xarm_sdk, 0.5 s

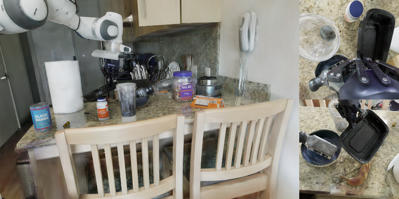R 676 36 152, 1 17 -99, -9 98 17, 9. Camera -178 -560 325, 88 39 -26, 39 -92 -5
arm.set_servo_cartesian([676.3, 36.0, 151.5, 170.4, 1.5, -174.8])
arm.set_gripper_position(84)

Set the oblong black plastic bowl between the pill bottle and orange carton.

arm.set_servo_cartesian([682.7, 21.3, 226.2, 147.3, -0.3, -172.3])
arm.set_gripper_position(83)
